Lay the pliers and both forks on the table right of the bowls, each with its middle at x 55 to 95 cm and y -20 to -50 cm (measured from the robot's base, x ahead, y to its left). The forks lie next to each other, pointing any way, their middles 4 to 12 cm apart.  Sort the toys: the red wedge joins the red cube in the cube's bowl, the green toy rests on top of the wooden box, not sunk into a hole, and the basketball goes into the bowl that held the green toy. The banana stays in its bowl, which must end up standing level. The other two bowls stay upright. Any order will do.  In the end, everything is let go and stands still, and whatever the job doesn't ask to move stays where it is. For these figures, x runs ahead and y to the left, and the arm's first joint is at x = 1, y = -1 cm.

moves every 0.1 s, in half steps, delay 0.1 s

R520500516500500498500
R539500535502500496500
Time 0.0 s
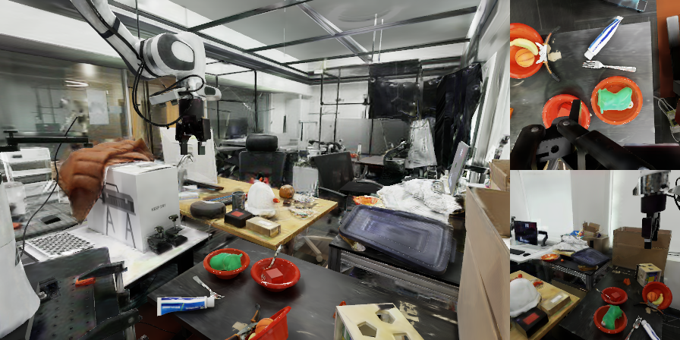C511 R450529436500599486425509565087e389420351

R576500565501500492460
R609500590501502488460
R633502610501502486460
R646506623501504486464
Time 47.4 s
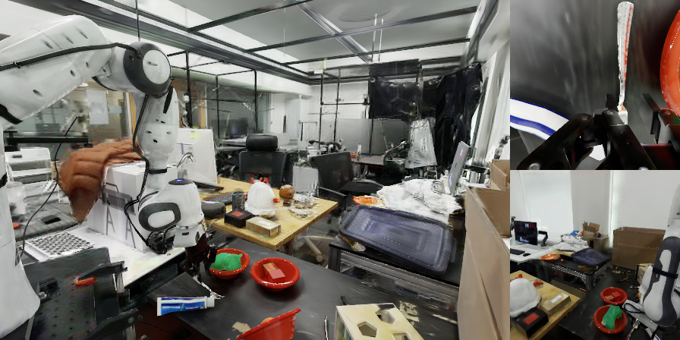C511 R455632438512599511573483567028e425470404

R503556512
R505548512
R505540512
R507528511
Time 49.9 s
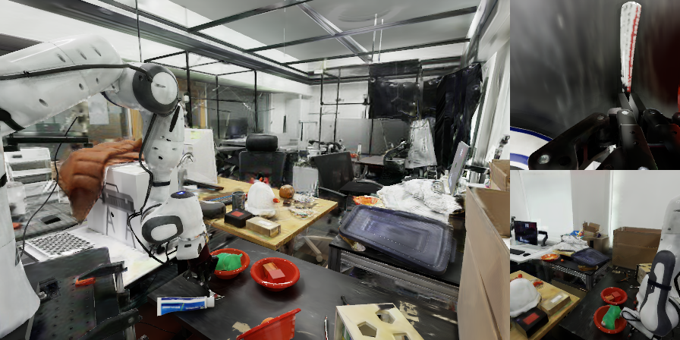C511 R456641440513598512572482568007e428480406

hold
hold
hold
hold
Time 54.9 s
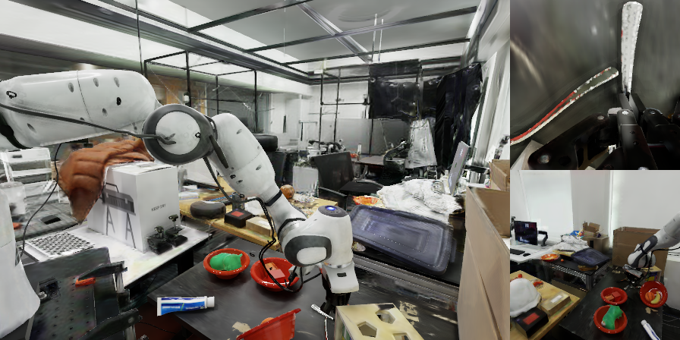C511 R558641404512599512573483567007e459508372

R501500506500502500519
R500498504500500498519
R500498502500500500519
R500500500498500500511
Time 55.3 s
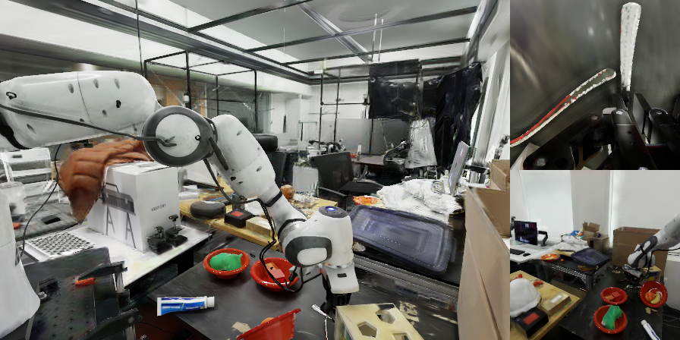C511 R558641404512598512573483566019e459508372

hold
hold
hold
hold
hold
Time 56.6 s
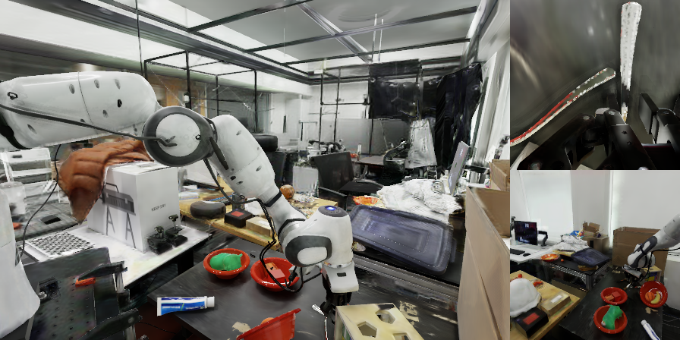C511 R558641404513599511573483566026e459508373

R496446500496498498500
R472408519490498497500
R443376531486496495500
R395380556484496495540
R358396571482496496540
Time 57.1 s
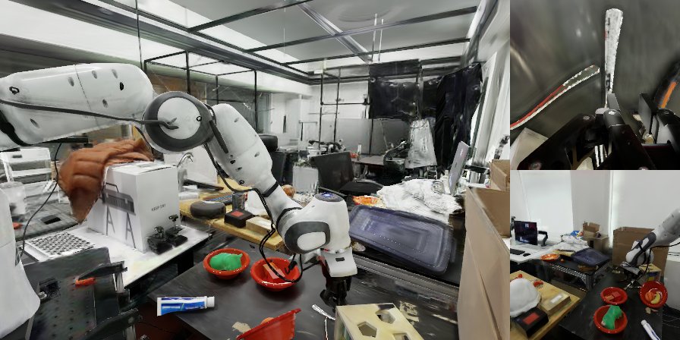C511 R558632408515599507571484568027e456501378

R328430576482498496540
R316456571484498495540
R317474567484498495540
R323480563486498495534
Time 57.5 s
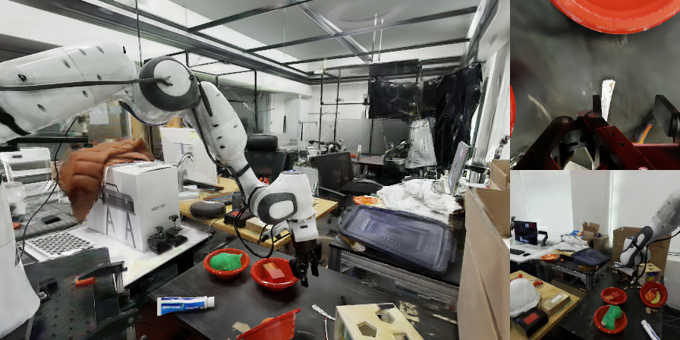C511 R538623425517598499570489571058e444486393

R331480562486498495525
R337478563485498493517
R339476565485496493508
R341478567485496493500
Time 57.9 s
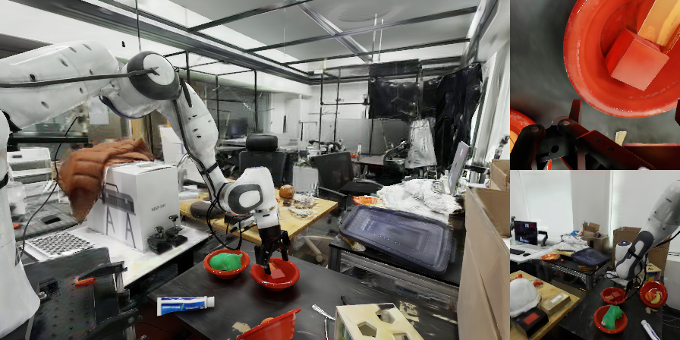C511 R514623439520598491568493573087e427481406

R339480567486496495500
R341482567486498497500
R349484564486498497500
R357486561486498497500
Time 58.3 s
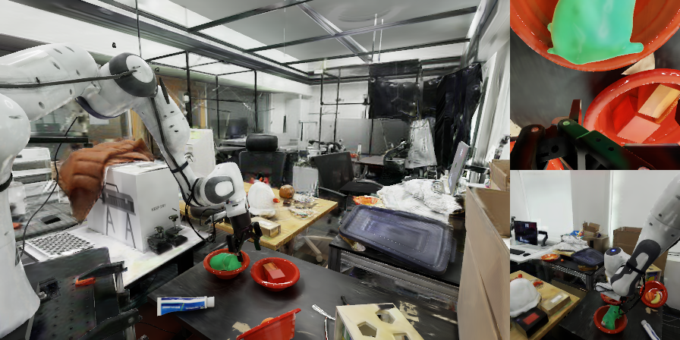C511 R491622455524596485566495575087e408479415

R384490545488498497500
R409494533488500499500
R441498517492500499500
R467502509494500501500
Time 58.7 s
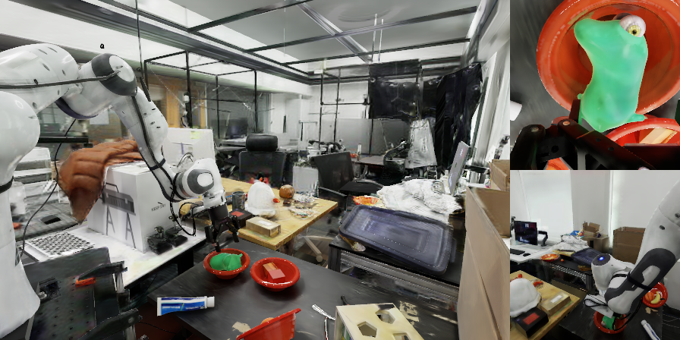C511 R471620465526594480565498576087e394479418

R488504497
R497506490
R501504488
R499504488
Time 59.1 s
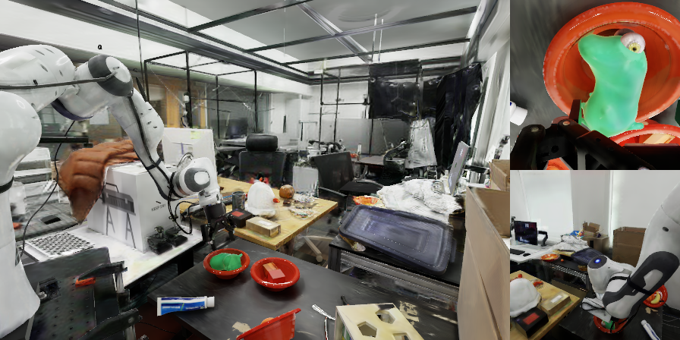C511 R469620467527594479565499576087e391479419

R497504490
R497504490
R497504492
R497502494
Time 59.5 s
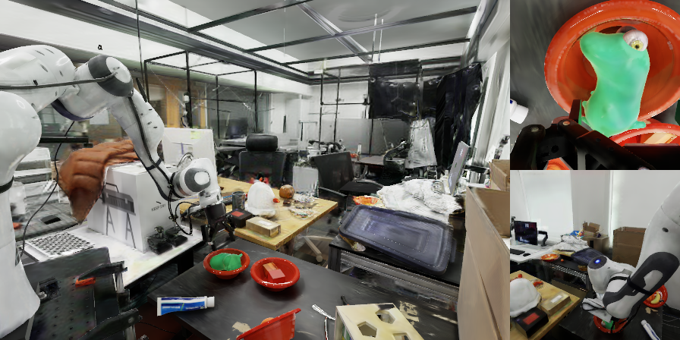C511 R469620466527594478565499576087e391480419

R496502496
R494500499
R494500499
R494498501
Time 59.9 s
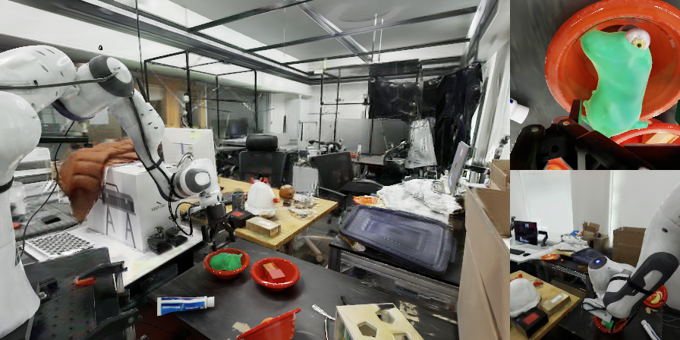C511 R469621466526594477566500575087e392480419

R496498500
R498496500
R498496500
R498496500
R498496500
R498496500
R498496500
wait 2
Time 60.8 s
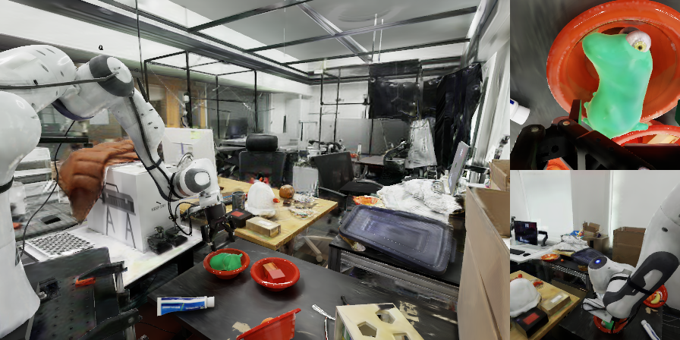C511 R468621466526594478565500576087e392479419

hold
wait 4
R506524499500502498500
R512546499500506498500
R518562496500506498500
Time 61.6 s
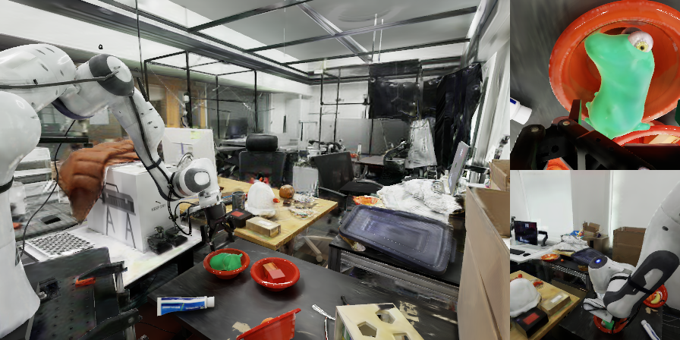C511 R468621465525594477566501576087e392479418

R524576498500506498500
R526574502502504496500
R525566506502504496500
R521554510502504496500
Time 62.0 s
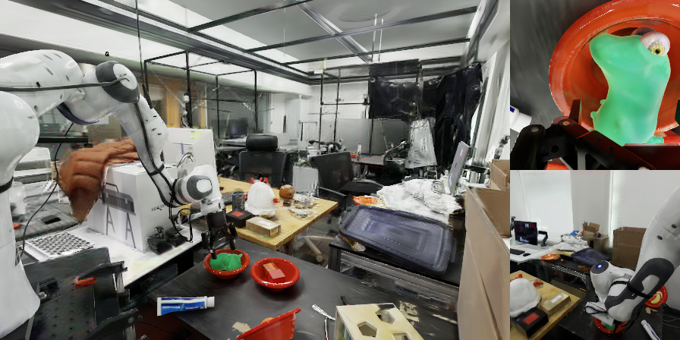C511 R469628462524594476566502575087e395483419

R517544512502504496500
R513532515502504496500
R511526515502504496500
R509522515502504496500
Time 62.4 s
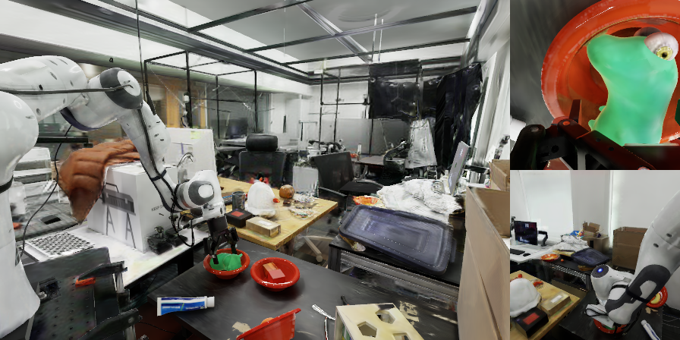C511 R471632462524594476566502575087e396487420

R507520513502504496500
R507520513502504496500
R507520511502504496500
R507518509
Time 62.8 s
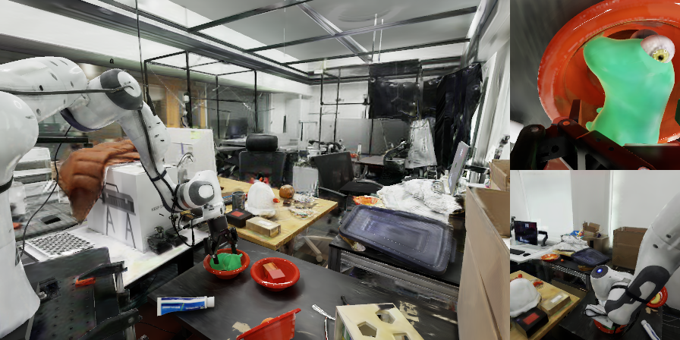C511 R471632463524594477566502575087e396488420

R507514505
R506508503502502498460
R506500501500502498460
R504494500500500498460
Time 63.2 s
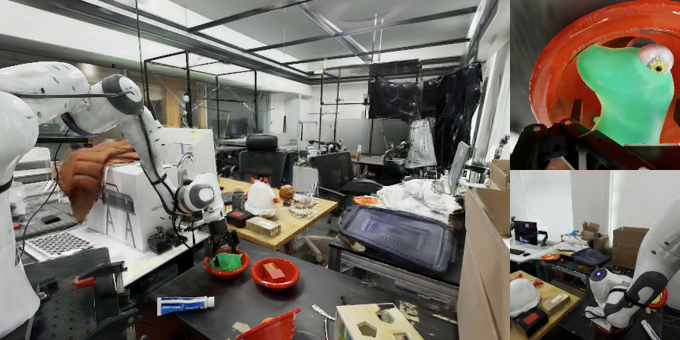C511 R471635464525594477567501574081e396491420

R502492500500500500460
R498494498500500500460
R496496498500500500460
R496496498500500500460
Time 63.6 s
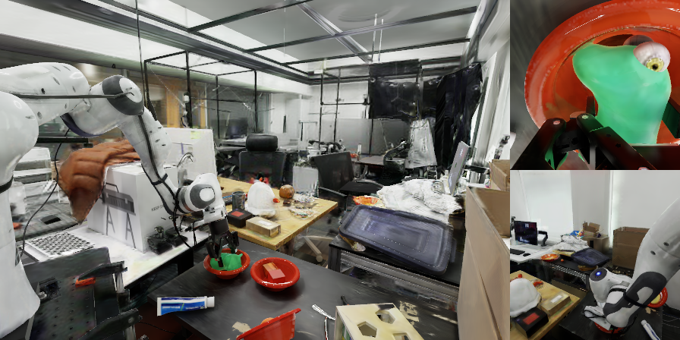C511 R472635464525594477568500574064e397491420

R496496498500500500460
R496496498
R498496496
R498496496
R498496496
R497496494
R497496494
R498496496
R498496498
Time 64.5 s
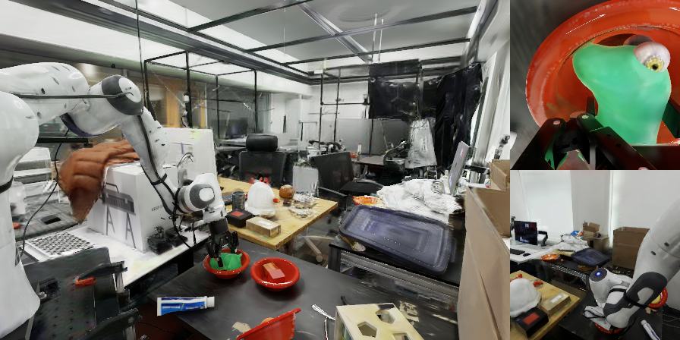C511 R472635464525594477568500574064e396491420

R498496500
hold
hold
R500472500
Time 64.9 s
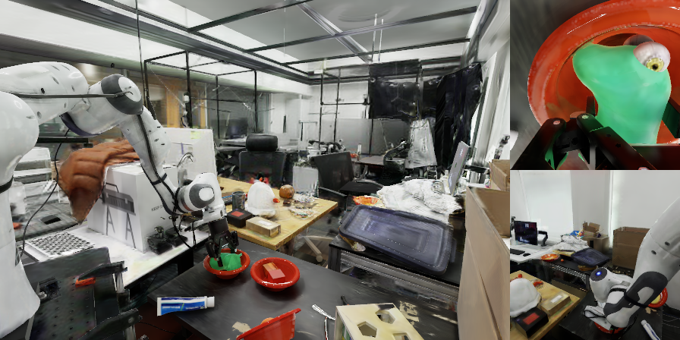C511 R472634464525594477568500573064e396490420

R500448500
R500404500500496502490
R498368500501494506490
R505342484501488510490
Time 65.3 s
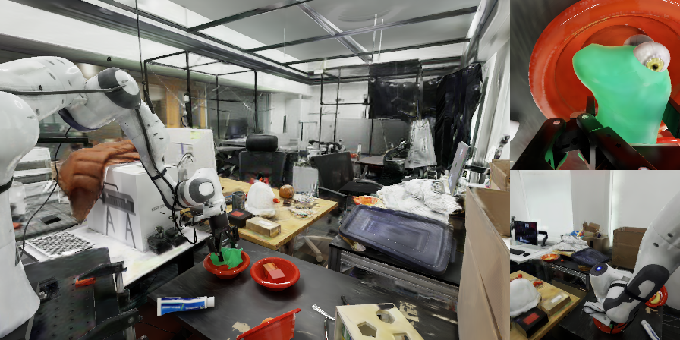C511 R473627465526594478568498573064e395485419

R511328467501484514490
R541354426499482516490
R566386393500482518490
R593434371500482518490
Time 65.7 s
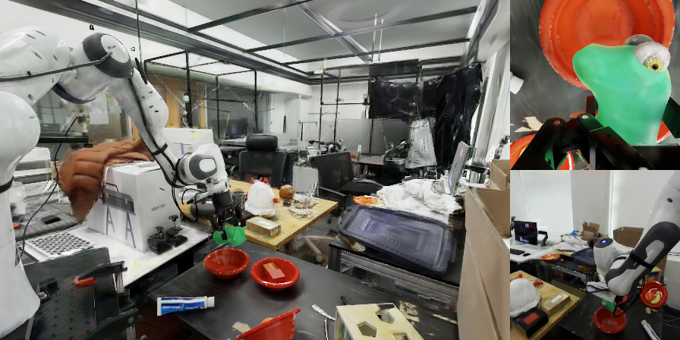C511 R477605462524596483564498577064e396467413

R612466363501482514490
R618488369503482512490
R617498377505482512490
R616500385505482512490
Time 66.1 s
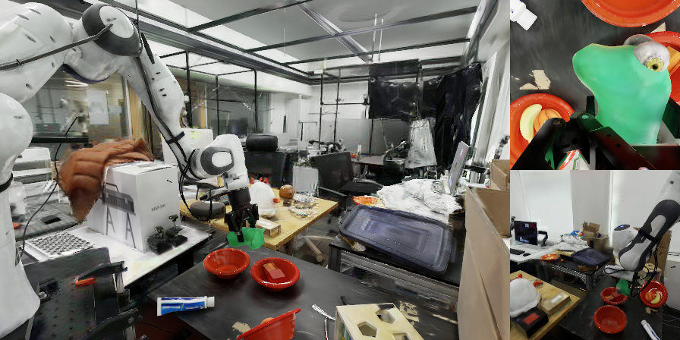C511 R494599440518597484560502580064e408457404

R618498389507480511490
R620496390507480511490
R625494392507482511490
R629494394507482509490
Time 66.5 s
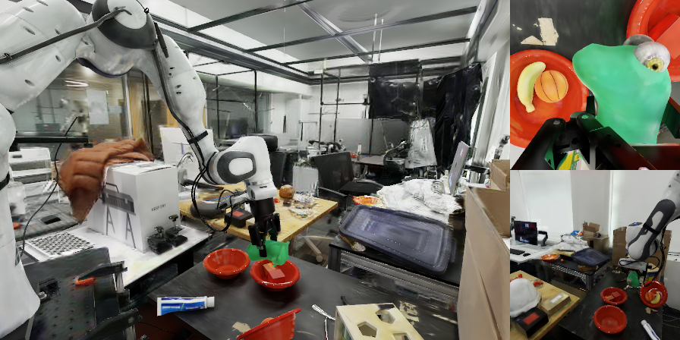C511 R511599420514598487554504584064e423456395

R633496397507482509490
R633500397507482511490
R633504395507482511490
R637508393505484514490
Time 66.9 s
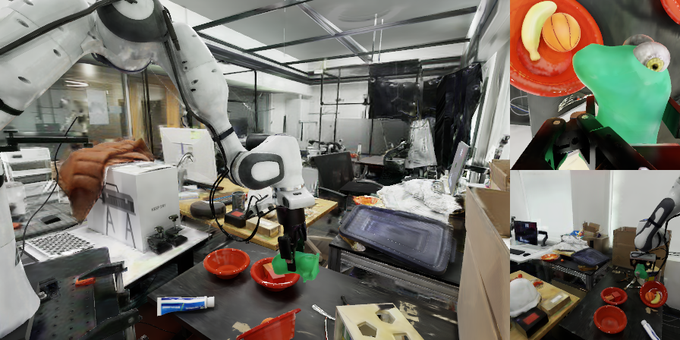C511 R529597401511599491548503588064e436457384

R641514393505484514490
R643520392505484512490
R645526394505484510490
R632532405505486510490
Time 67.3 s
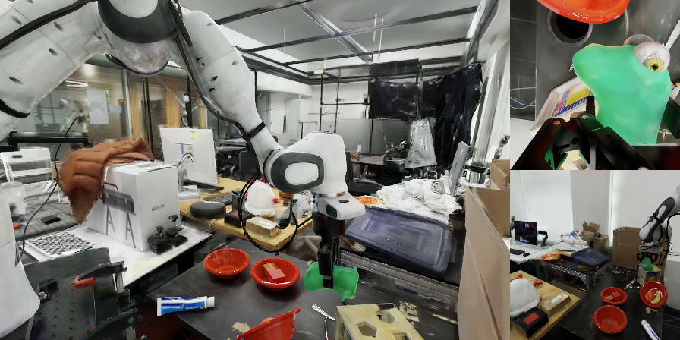C511 R547595382506600494543503590064e447461372

R621536419505488510490
R599540441505488508490
R583540458505488508490
R564542476503490506490
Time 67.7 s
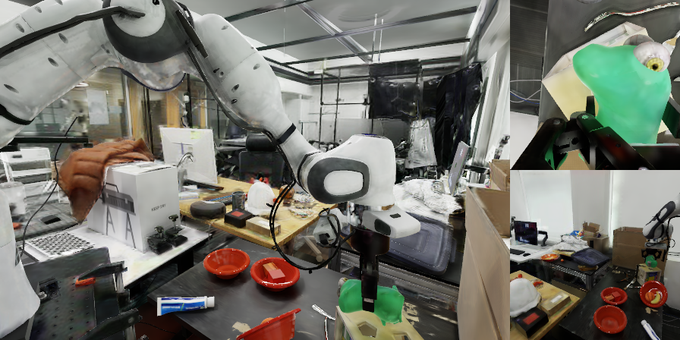C511 R561597367503600496539503592064e456470363

R551540485503492506490
R538538495502494504490
R528536497502494504490
R522528498502496504490
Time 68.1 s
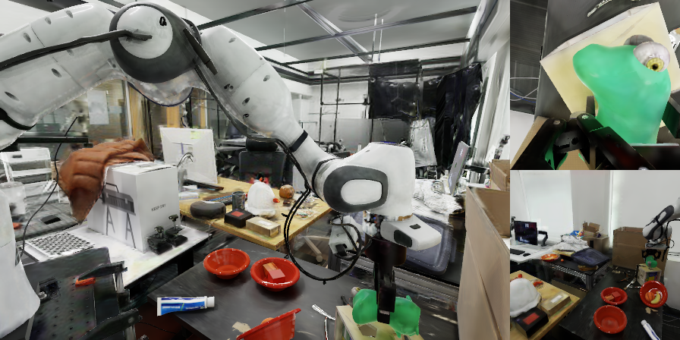C511 R566600365502600496536503593064e459477361

R518522498
R518518498
R516516497
R514514497
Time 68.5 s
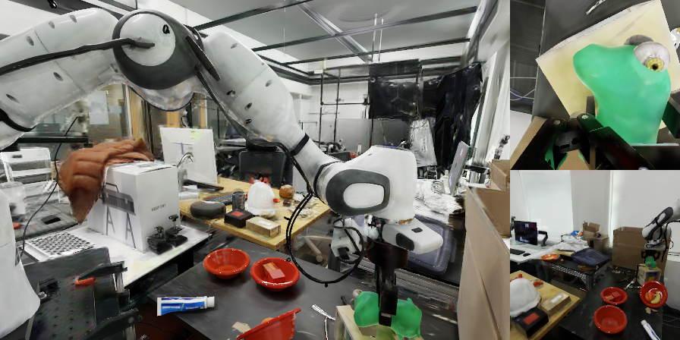C511 R566602365501600496536503593064e460480361

R516512497
R520504500
R518496504
R515496509
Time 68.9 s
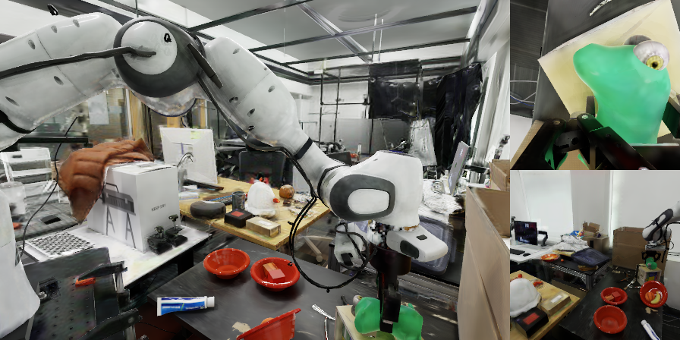C511 R567604364499600497535503594064e461482359

R511494509
R507494505500498498524
R502494502500498498524
R500496498500500500524
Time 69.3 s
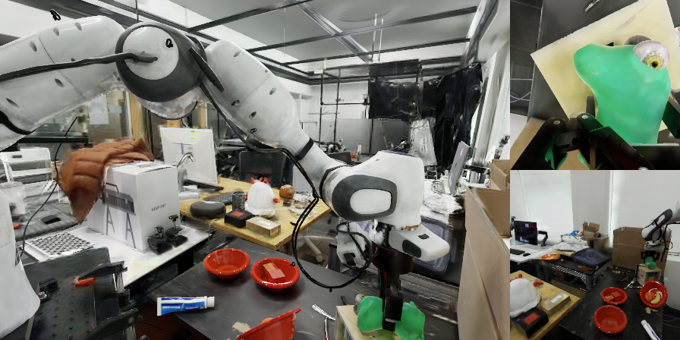C511 R568604365500600497535502594067e461483359

R500496498500500500518
R498496498500500500510
R498498498
R498498496
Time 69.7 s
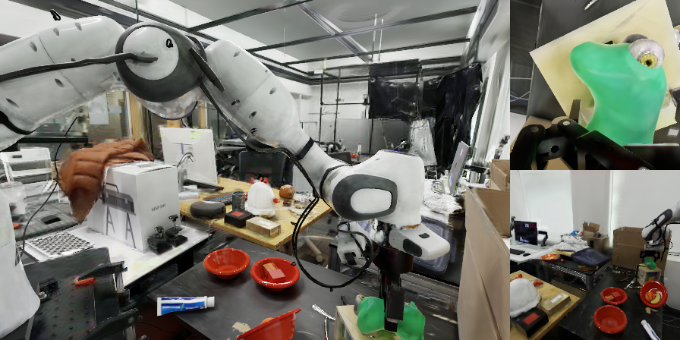C511 R569603365500600497534502594087e461483359

R498498496
R498498498
R498498498
hold
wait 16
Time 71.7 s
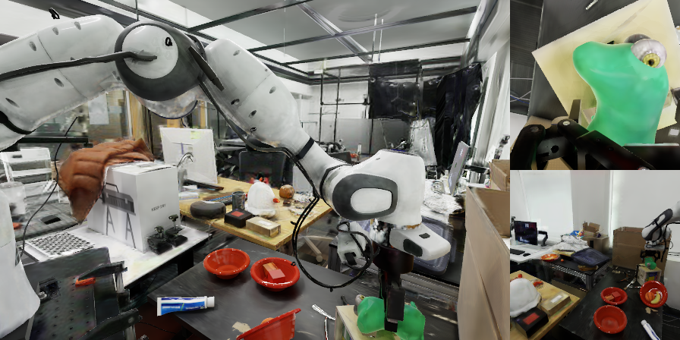C511 R568603364500600497534502594087e461483359

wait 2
R494474503494486501500
R488448505488472503500
R450426519478452504460
R410414530470438507460
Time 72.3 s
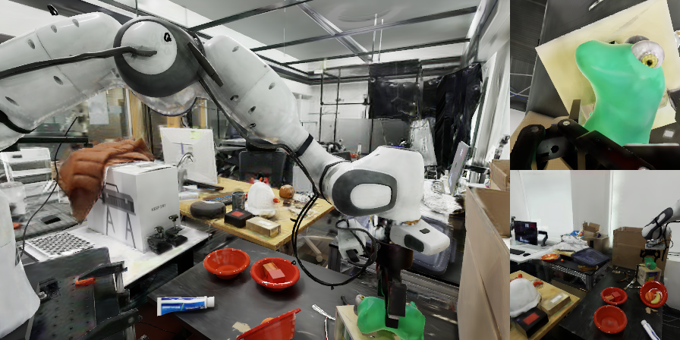C511 R568600365500600496526504596086e460480360

R364430545469436507460
R334450553470440505464
R320472555474442502473
R316486549476444502482
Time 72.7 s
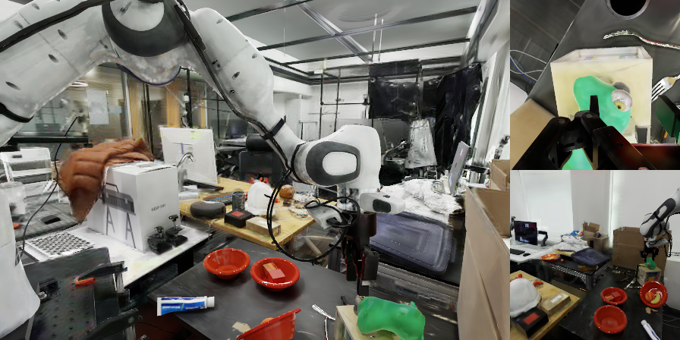C511 R551591373499598482496518598053e451464368

R319496545476444502491
R327500540478444500500
R366514524478440500500
R401528511476436500500
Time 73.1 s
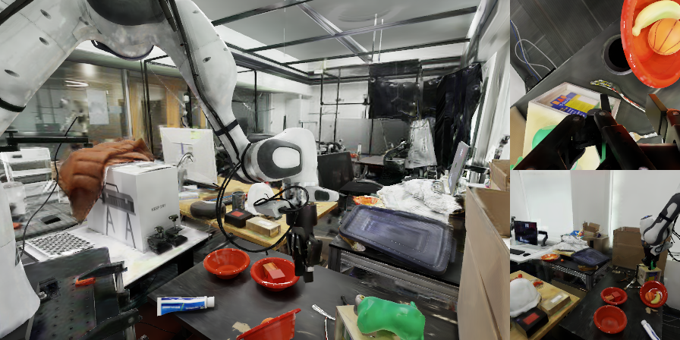C511 R524592382502595470466529589039e438452376

R453546490482448498500
R494560476486458497500
R520554474491474495500
R534550479495484494500
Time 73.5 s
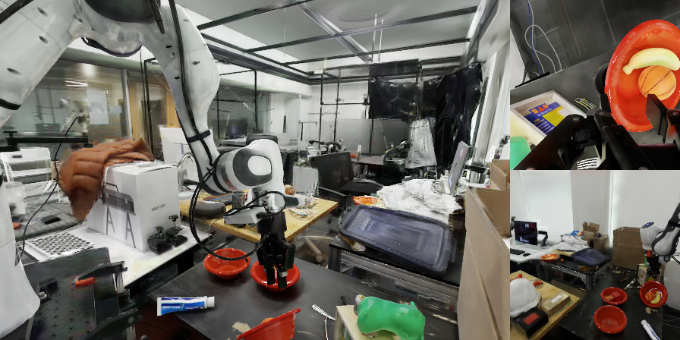C511 R512598381508592462445536575039e433449380

R537536491497490494500
R534522503499492494500
R537512509501492494500
R537508511501494492500
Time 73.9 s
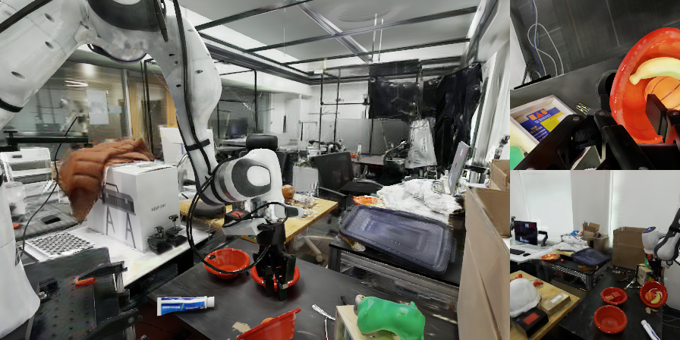C511 R511602378509592461442537573039e435452381

R537508509501494492500
R535508509499494492500
R531508507499496494500
R523510506
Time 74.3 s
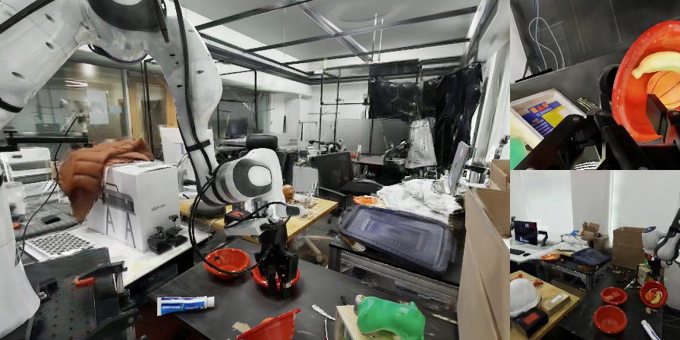C511 R514602379511592462441537572039e435453381

R514508503
R506506501
hold
hold
